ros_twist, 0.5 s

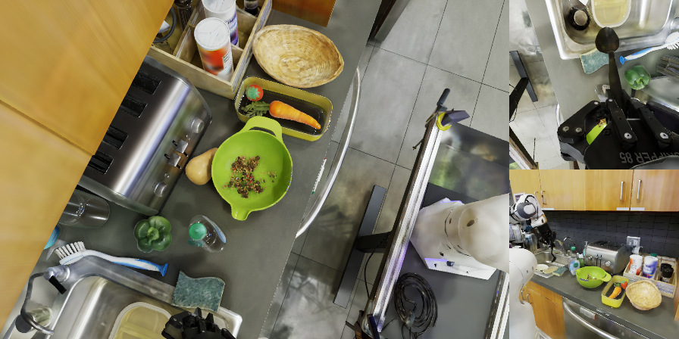R 456 343 229, 27 -18 -95, 95 -11 29, 18. Camera 416 204 871, 8 -21 -97, -93 -36 0

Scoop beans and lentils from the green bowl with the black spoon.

twist: {linear: {x: -0.053, y: -0.124, z: 0.044}, angular: {x: 0.28, y: 0.24, z: -0.04}}
gripper: {position: 0.000}
